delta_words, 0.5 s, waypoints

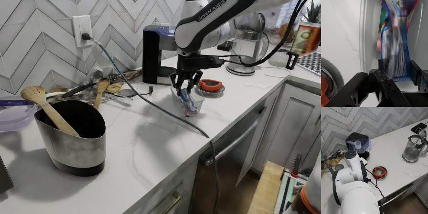R 115 403 777, 0 100 7, -95 3 -32, 40. Camera 455, 3 52 85, 100 -5 0

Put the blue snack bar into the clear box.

R left 3 down 2 near 4 tipnear 1 cw 1 tipleft 1 close 39
